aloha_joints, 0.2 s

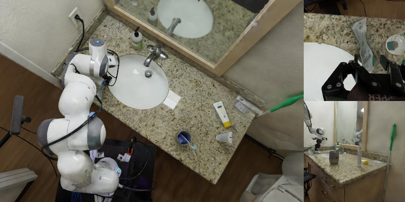R joints 3 22 5 -113 8 119 23, 518 105 50, -31 12 -94, 38 93 0, 60. Camera 211 -250 1241, 19 3 -98, 14 -99 0
[0.057, 0.391, 0.080, -1.981, 0.144, 2.073, 0.409, 0.68]

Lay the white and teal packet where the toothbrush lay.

[0.056, 0.411, 0.082, -1.991, 0.147, 2.104, 0.404, 0.68]
